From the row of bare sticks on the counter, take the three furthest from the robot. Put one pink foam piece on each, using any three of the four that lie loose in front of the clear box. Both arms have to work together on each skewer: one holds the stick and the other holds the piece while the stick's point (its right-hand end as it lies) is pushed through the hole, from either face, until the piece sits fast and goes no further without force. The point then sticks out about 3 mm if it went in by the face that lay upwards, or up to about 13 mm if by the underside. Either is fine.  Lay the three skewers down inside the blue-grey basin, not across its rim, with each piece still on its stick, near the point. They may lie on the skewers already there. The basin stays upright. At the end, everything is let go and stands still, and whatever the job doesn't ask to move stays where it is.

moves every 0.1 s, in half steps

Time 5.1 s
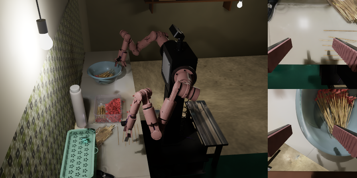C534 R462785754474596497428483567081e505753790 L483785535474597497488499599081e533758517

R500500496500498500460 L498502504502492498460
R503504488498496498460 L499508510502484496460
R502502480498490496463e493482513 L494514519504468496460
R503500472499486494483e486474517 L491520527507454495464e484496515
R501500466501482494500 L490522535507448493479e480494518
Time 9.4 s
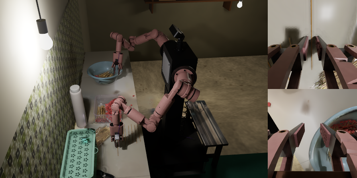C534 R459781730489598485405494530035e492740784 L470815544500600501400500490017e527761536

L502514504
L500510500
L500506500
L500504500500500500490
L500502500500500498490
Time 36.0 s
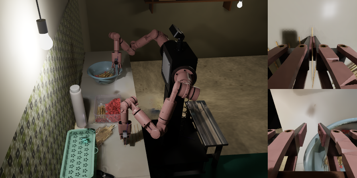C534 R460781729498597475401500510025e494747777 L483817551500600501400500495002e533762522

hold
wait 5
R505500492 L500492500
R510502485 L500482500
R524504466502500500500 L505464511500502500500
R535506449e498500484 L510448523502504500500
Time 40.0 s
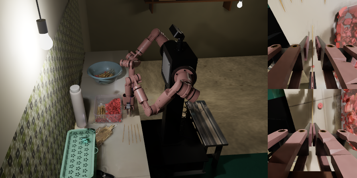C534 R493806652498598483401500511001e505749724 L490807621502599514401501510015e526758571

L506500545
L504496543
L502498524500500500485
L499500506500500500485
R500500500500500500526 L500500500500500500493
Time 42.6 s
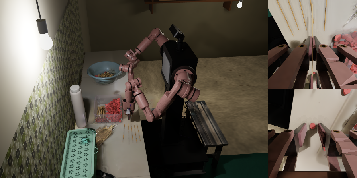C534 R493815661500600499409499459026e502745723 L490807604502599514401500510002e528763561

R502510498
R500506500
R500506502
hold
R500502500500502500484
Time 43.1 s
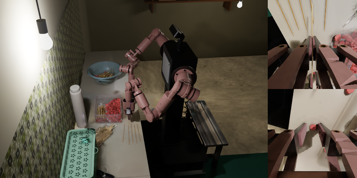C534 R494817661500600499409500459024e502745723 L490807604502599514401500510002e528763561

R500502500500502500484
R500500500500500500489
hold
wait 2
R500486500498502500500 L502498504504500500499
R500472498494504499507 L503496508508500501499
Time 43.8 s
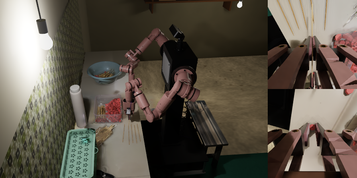C534 R494815661500600498408499460013e502746725 L490807605502599516401500510002e529764561

R500438496480510498500 L506494517516500498499
R502412500470516495500 L510490523522500496499
R506404503460522494500 L511484529530500497499
R512402501452528493500 L514482538537500496499
R514406505450528493500 L514482538537498496499
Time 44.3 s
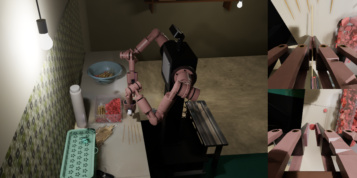C534 R497791660502593463402494480013e500752740 L493803613505591542401501511002e534767558

R514404503448528495500 L514480538539498496499
R516410506450528493500 L513484531533500495499
R516412504450528493500 L512488525524500496499
R511436491456524494500e556550540 L506492517516498498499
R506462481466520495500e562548524 L505496509510498497499
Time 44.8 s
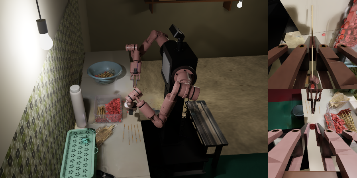C534 R500769658493568427400498508013e509764755 L496800620508578563401501511002e541771557

R504492476484510496500 L502498504
R502518476
R499512486
R500504498
hold
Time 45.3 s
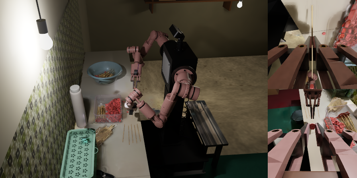C534 R501770655492565424401499510013e515768755 L496799620508577564401501511002e542771557

hold
R499508490
R498516480
R498518478
R496518476
R496518476
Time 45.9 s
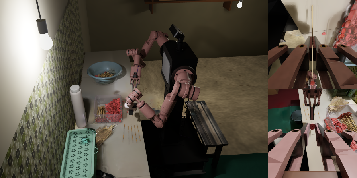C534 R499774649491565424401499510013e517769753 L496799620508577564401501511002e542771557

R498520478
R499512488
hold
hold
hold
R500502496
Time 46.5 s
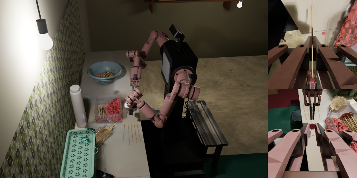C534 R499777647492565424401499510013e518769752 L496799620508577564401501511002e542771557

R501504492
R501506492
R499506492
R499506492
R501508492
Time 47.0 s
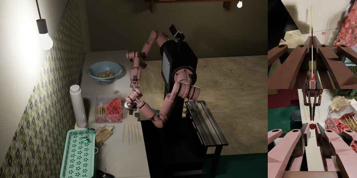C534 R499778645492565424401499510013e519770751 L496799620508577564401501511002e542771557

R501508492
R499508490
R501506494
hold
hold
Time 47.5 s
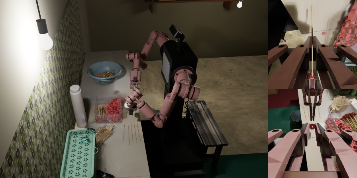C534 R499779643492565424401499510013e520770750 L496799620508577564401501511002e542771557

hold
R498504496
R499506492
R499506492
R499506492
R500504496
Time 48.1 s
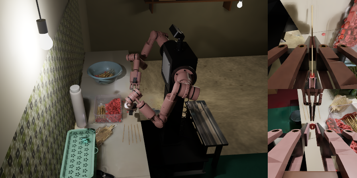C534 R499781642491565424401499510013e521770750 L496800620508577564401501510002e542771557

R500502498
hold
hold
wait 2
R500500500500500500514
R500500500500500500513
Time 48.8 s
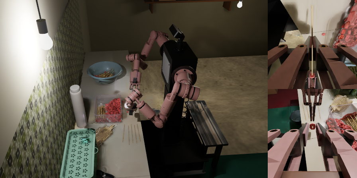C534 R499781641492565424401499510020e520769748 L496800620508576564401501510002e541771557

R499500494508500499509 L501496494494500501499
R499498490514500497500 L499494488488500503499
R496496478528500497500 L496488481478502504499
R493498465543500496500 L492482475468502503499
R495498453547498497500 L491476473463500504499
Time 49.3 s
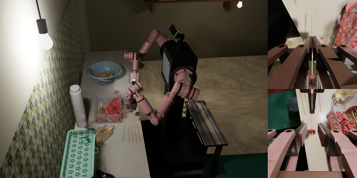C534 R497783636494583445401500511025e512757729 L495796615506588548400501510002e534767560

R495508451551498495500 L491476471461500506499
R496514457549500495500 L492476477463502506499
R497518466545500496500 L492478481467502505499
R498520480532498497476 L493482487478502504499
R501510486520498498476 L497488492486500503499
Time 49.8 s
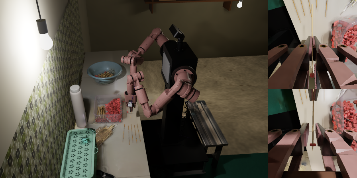C534 R496787628498598480400500510008e511731702 L494791610503598521400501510002e524758567

R501504492508500499487 L498494496492500501499
R502498496
hold
hold
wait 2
L500500500500500500515
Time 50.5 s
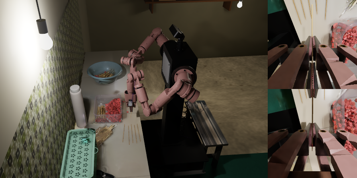C534 R496788628498598483401500510001e511729701 L494791609503598518401501510003e523757568

L500500500500500500515
R500496516 L499488494500500500512
R503494532 L497476488
R487492565498500502500 L486488458496498502500
R476490596498498502500 L473502429492496501500
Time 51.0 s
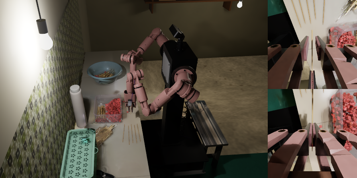C534 R495785638498598481400500509001e507735708 L492788603502599516400501509015e522756566

R455492606494496501500e444546593 L465526410488496501500
R436494612492494501500e443540607 L458548399484494502500
R428496619492494503500 L460556397484492500500
R428492617490494503500 L462554400486494501500
R428494615492494501500 L473556427490496501500e505506426
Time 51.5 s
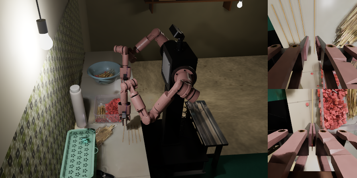C534 R479783668498596473400499502001e495744736 L481801578500600503400500504015e521758548

R430494618492496501500 L483560450494498499500e512508439
R430494618492496503500 L490548465
R432494616492494503500 L496532483
R430492619492494501500 L499516492
R430492619492494501500 L500506496
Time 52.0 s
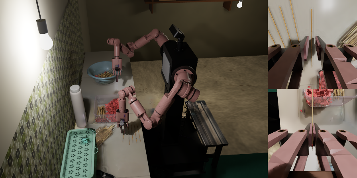C534 R461780699499593464400497495001e491745765 L479810571501600501400501503015e523760540

R432492620492496501500
R432494620492496501500
R434494620492496501500
R437494622492496501500
R447500623
